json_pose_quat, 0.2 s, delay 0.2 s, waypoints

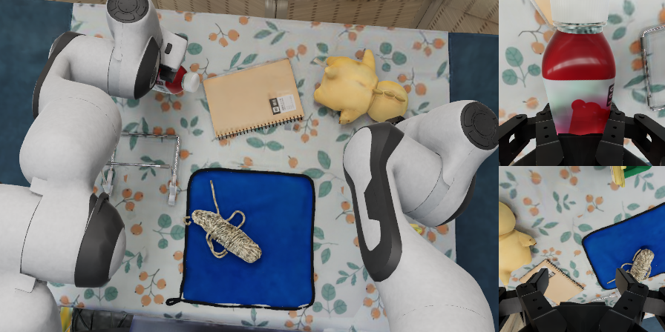R 460 -255 250, 5 31 -95, -95 31 5, 79. L 640 200 94, 4 5 -100, -98 19 -3, 48. Camera 158 -77 1356, 23 3 -97, 13 -99 0
{"right": {"position": [0.460, -0.255, 0.250], "rotation": [0.111, -0.577, 0.801, 0.111], "gripper": 0.079}, "left": {"position": [0.640, 0.200, 0.094], "rotation": [0.029, -0.636, 0.771, 0.007], "gripper": 0.048}}

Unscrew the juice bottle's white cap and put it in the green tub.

{"right": {"position": [0.473, -0.196, 0.253], "rotation": [0.096, -0.550, 0.824, 0.098], "gripper": 0.074}, "left": {"position": [0.665, 0.151, 0.108], "rotation": [-0.060, -0.641, 0.762, -0.069], "gripper": 0.008}}
